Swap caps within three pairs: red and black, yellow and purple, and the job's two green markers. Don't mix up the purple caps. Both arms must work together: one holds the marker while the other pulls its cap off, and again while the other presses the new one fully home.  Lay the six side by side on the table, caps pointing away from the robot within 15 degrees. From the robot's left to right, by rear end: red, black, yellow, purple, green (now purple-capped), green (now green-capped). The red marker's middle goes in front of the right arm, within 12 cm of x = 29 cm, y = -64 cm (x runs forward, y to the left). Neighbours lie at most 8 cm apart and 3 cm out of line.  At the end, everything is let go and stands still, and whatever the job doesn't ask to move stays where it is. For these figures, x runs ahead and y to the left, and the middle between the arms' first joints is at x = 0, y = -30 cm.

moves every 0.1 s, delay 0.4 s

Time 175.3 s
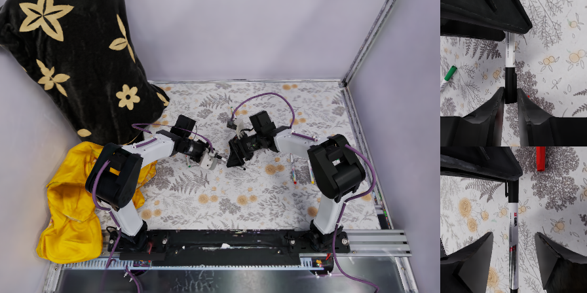C559 R505724366421561502540550577046 L493722370579561497458550424012

R500499502
R500499502
R500499502501500500460
R500499502501501500460
R500499502501501500467
R500499502501501500491
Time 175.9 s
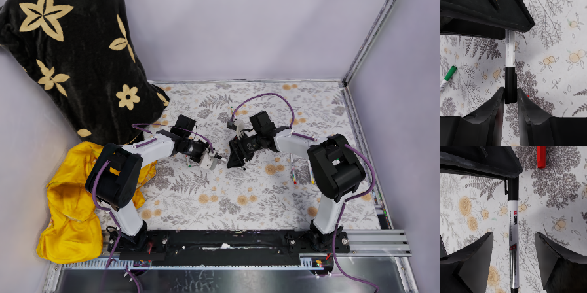C559 R505725366421561501540550576046 L493722370579561497458550424012

R500499502501500500492
R500499502501500500492
R503502498499501499492 L496501504501498501490
R507505495497501497492 L493502507501497502490
R511509490495502496492 L489503511502496503490
R515512486492502494492 L485504514503494505490
R517514483491502493492 L482505516503494505490
R518516480489502493492 L480505518504493506490
R519517477488502492492 L478505519504493506490
R521518475487502492492 L477505520504492507490
R522518474487502491492 L477504521505492506490
R518513476489501493491 L484501517505495504490
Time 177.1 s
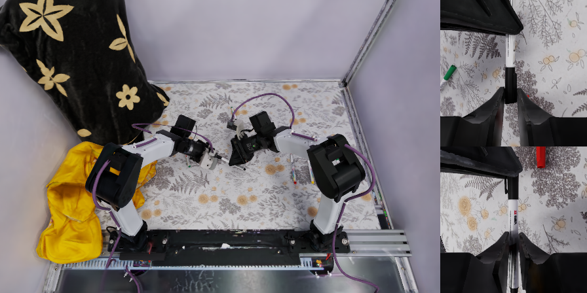C559 R505725366421561502540550577010 L493722370579561497458550424012

R513506485494501496491 L493499509504499502490
R510501492 L495498505503501500490
R507494499504500501491 L498496500501504498490
R504486505509499504491 L500495496499507495490
R502481508512498507491 L504494491497509494490
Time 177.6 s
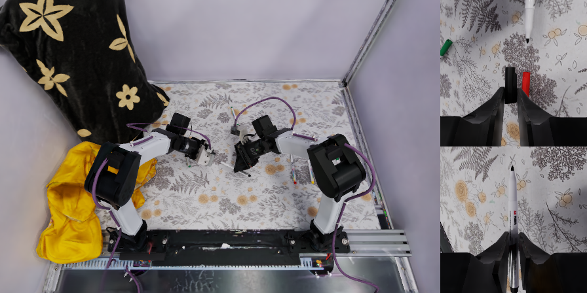C559 R510730360425566496545555570010 L487724376575566505462549421012

R499477513515497508491 L506495486495510492490
R498480511513497507491 L506497485495509494490
R498486506509497505491 L504498486496507495490
R500490502506497504491 L503498489497505496490
R501492500505498503491 L502499491497504496490
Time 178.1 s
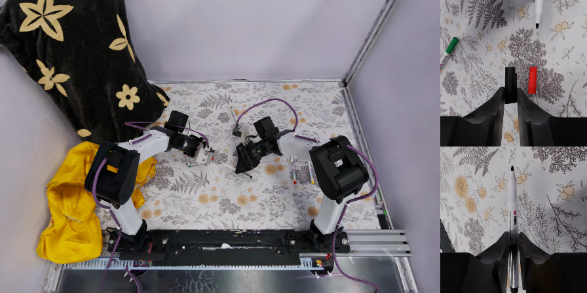C559 R511729360425566498545554571010 L486723377576565505461551423012

R501492500504498503491 L501499492497503497490
R501492500504498503491 L501499492497503497490
R500492501504498503491 L501500493498502498490
R500494501503499502491 L501500495
L500500497
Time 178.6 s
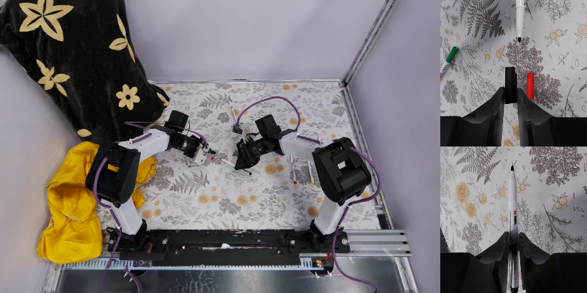C559 R511727362423563501543551574010 L487722376578563500459551424012

L500501497
L499501498
L499501499
L499501499
L499501499
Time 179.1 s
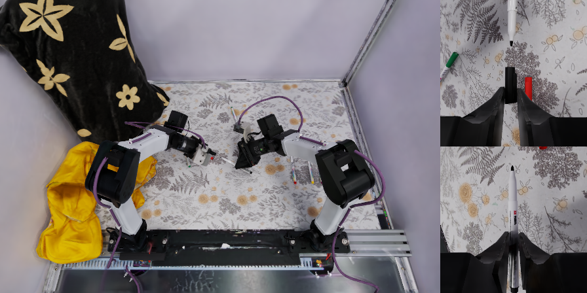C559 R511724362421561502540549577010 L487722374579561497458551424012

L499501499
L499501499
L499501499
L499501499
L499501499
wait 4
L501502507494500503490
L502504513489500506490
L505507529476500513490
L506512540465500518490
L502522535462500520490
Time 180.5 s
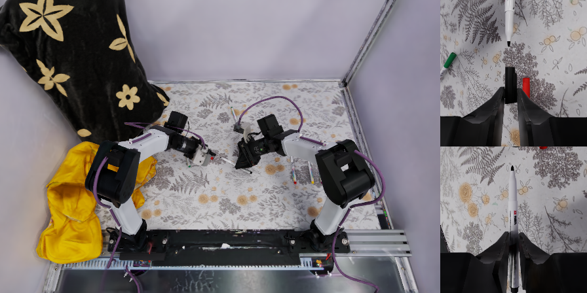C559 R511724362421561502540549577010 L487722374579561497458550424012

L495533516462500521490
L487536489469500517490
L487530480479501512490
L488522480488501507490
L493516489494501504490
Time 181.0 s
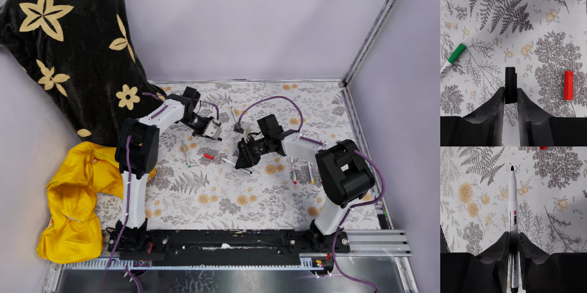C559 R511724362421561502540549577010 L493725393572567481454526415012

L494516493496500503490
L495514495496500503490
L496512496497500503490
L497510498498500503490
L497510498498500503490
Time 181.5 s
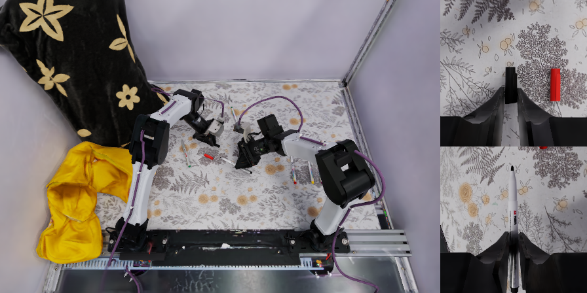C559 R511724362421561502540549577010 L491733390565569468452504412012

L497510498498500503490
L497509498498500502490
L498508498
L499504499
hold
hold
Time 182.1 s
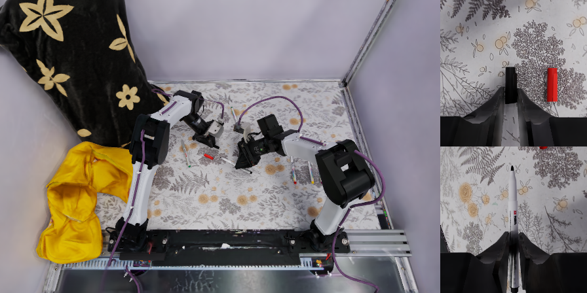C559 R511724362421561502540549577010 L491735389564569467452502412012

hold
L500499500500500500517
L500499500500500500517
L500499500500500500515
hold
hold
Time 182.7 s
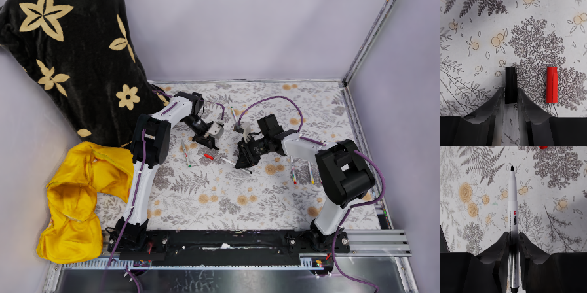C559 R511724362421561502540549577010 L490737389563570466452500412012

hold
hold
L500484500
L500469500
L500455501
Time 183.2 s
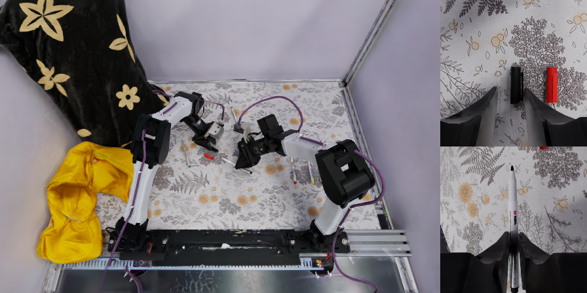C559 R511724362421561502540549577010 L490737389563570466452500412028

L501444502
L495460491501500500508
L489477480501499500508
L483502469501499500506
L482518469504498499500
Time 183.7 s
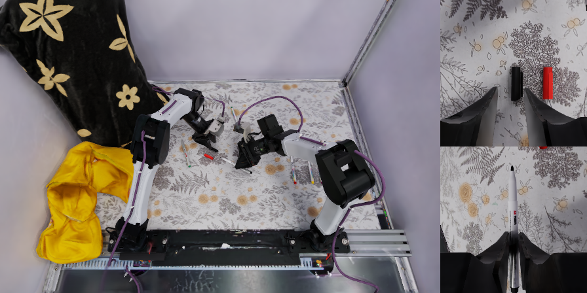C559 R511724362421561502540549577010 L490732389563570465452499412028

L490521488508499498500
L498519505511499497500
L504510518512500496500
L503512514509500498500
L500510509506500500500
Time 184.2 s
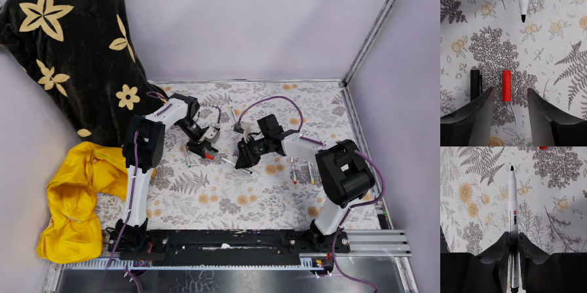C559 R511724362421561502540549577010 L484733376561568460453490412035

L501506507504500500500
L500504505
L500503503
L500503502
L500503502
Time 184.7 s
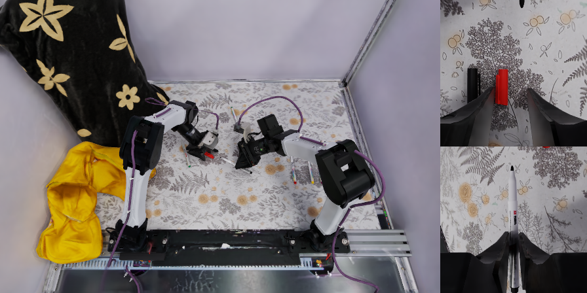C559 R511724362421561502540549577010 L485736378562570465453498412035

L500503502
L500502501
hold
hold
hold
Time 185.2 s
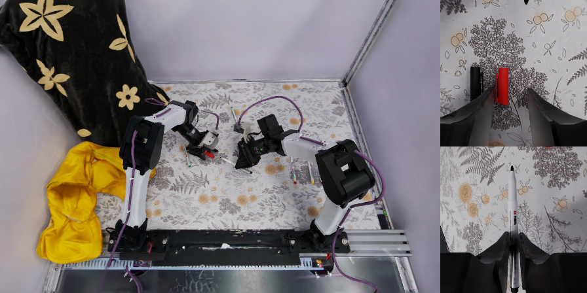C559 R511724362421561502540549577010 L485737379562571466453500412035

hold
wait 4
L500500499500499500465
L500500499500500500465
L500499500500500499478
L500499500500500500487
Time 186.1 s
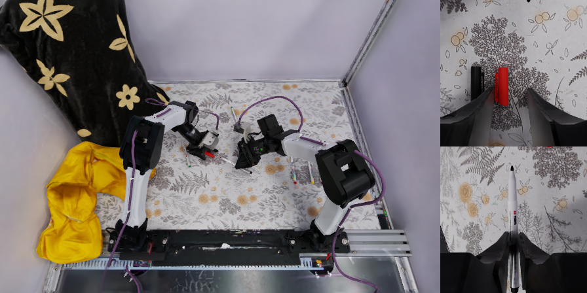C559 R511724362421561502540549577010 L485737379562571467453500412035

L500499500500500500487
L500499500500500500487
R493501503499499499492 L500484501
R487502507499499498492 L500469500
R481501511498498497492 L500454500
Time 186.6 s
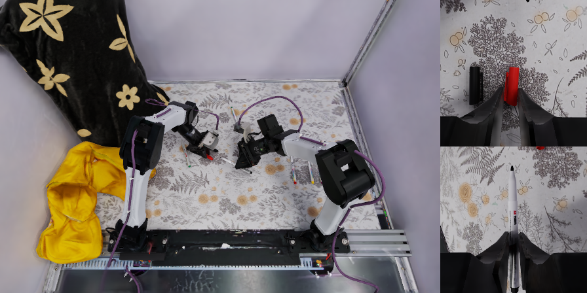C559 R511724362421561502540549577010 L485738379563570467453500412014

R477497514499498497492 L501440503
R481493509501498498492 L499447504508499496490
R488494504 L497457502513499494490
R494495500 L492470500523497489490
R495494501 L490480504532496485490
R495494501 L494484509540497481490
R494494501 L502480519547498477490
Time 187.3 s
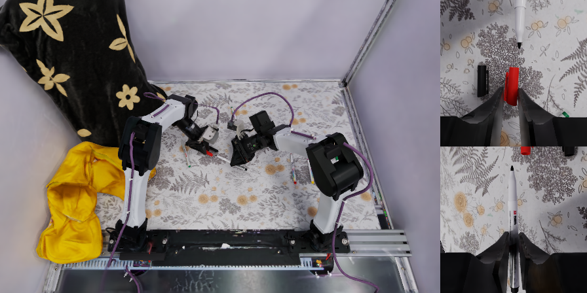C559 R506727366423564500541550576010 L484729379563570467454499411014

R494494501 L517476522539502480490
R495494502 L528474520528505484490
R498496501 L529472521519506488490
R500498501 L523477513512505491490
L516481507508503493490
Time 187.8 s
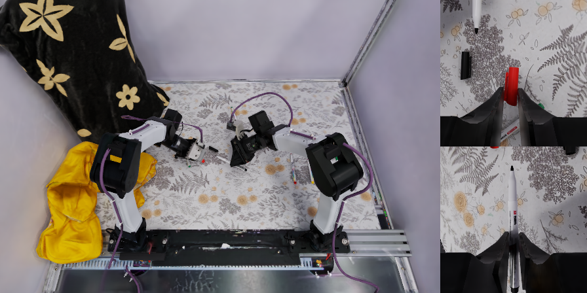C559 R506726365424565500542550576010 L476729371571569489460528413014

L512482506506502494490
L511483504505502494490
L511484502504503495490
L509485502504503495490
L507487502503502496490
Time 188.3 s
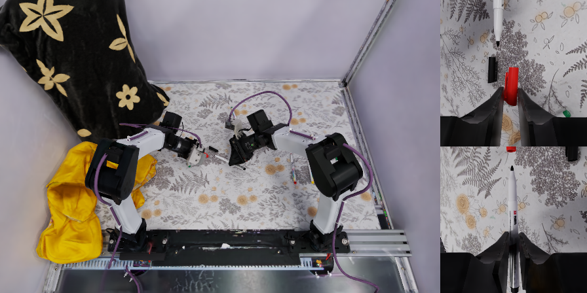C559 R505725366424565500541549576010 L480726375576565499460545420014

L504490503503501498490
L502494503
L501498503
L500499502
L500499502
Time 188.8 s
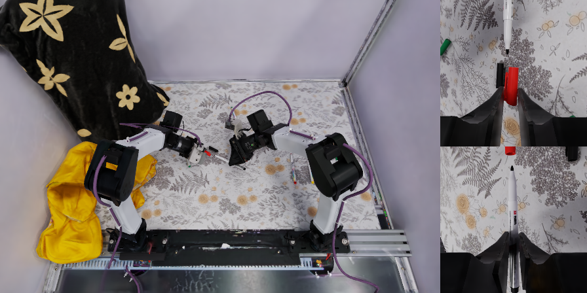C559 R505725366424565500541549576010 L483723375579562499461549422014

L500499503
L500499502
L500499502
hold
hold
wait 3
